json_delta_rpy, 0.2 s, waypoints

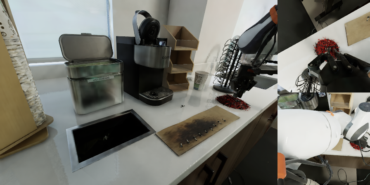R 443 -296 64, 0 0 -100, 49 87 0, 22. Camera 262 484 331, 74 -53 -42, -56 -83 4

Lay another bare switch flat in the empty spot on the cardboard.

{"arm": {"position": {"x": 3.7, "y": 5.4, "z": 6.9}, "rotation": {"roll": -0.3, "pitch": -0.3, "yaw": -0.9}, "grip": 0.27}}
